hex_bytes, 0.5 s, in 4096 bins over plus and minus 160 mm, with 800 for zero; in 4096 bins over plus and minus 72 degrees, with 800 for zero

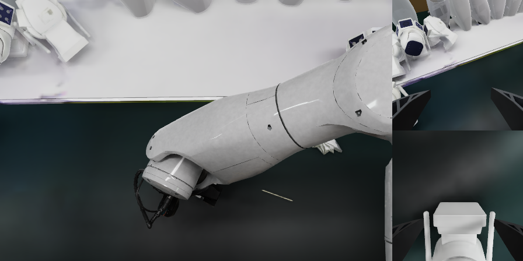R -21 766 128, 1 100 1, -89 0 45, 89. L -418 631 114, 28 58 76, 92 5 -38, 90. Camera 836, 0 95 31, 100 0 0

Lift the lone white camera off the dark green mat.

7FA80888580080080001E800800800800800800000
